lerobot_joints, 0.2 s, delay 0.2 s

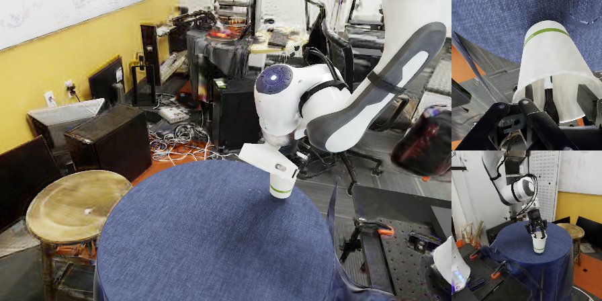R joints 9 13 -24 -140 -38 140 131, 420 -194 125, -19 -43 -88, 91 -42 1, 53. Camera 475 479 631, 14 -80 -58, -98 -20 4
{"j1.pos": 9.3, "j2.pos": 12.7, "j3.pos": -24.0, "j4.pos": -139.9, "j5.pos": -37.8, "j6.pos": 140.4, "j7.pos": 130.9, "grip.pos": 60}

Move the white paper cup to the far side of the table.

{"j1.pos": 9.3, "j2.pos": 11.7, "j3.pos": -24.0, "j4.pos": -140.7, "j5.pos": -37.0, "j6.pos": 140.1, "j7.pos": 130.0, "grip.pos": 60}
